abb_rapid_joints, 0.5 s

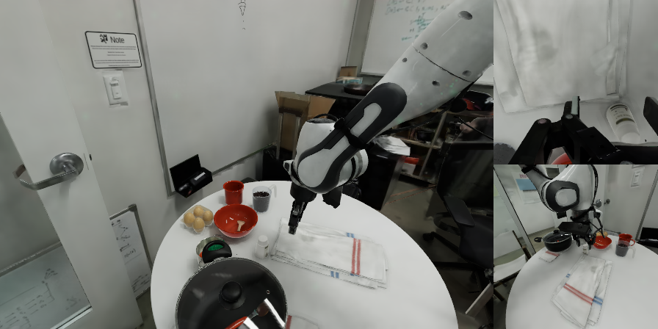R joints 2 61 -6 -91 18 154 -28, 673 -34 119, 6 5 -100, -21 98 4, 67. Camera 449 519 631, 53 -71 -46, -80 -60 1
MoveAbsJ [2.2,60.9,-5.9,-90.8,17.7,154.1,-28.4], vmax, fine, tool0;
g_MoveTo 67.2;

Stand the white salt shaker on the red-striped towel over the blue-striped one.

MoveAbsJ [7.9,65.6,-8.5,-81.4,18.2,153.2,-18.7], vmax, fine, tool0;
g_MoveTo 71.8;
